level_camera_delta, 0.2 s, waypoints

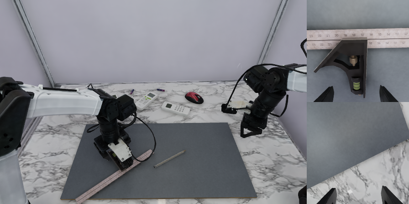R 322 533 467, -15 99 7, 47 1 88, 59. L -148 602 419, -1 100 0, -78 -1 -62, 59. Camera 656, -1 65 76, 100 1 0

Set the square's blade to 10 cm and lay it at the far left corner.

R500500500500500500499 L499517498500500500501
